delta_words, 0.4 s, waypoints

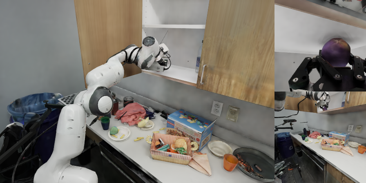R 165 286 1152, 31 60 74, -92 0 39, 64. Camera 834, 0 39 92, 100 0 0

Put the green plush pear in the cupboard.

R right 8 up 5 near 3 cw 1 open 24
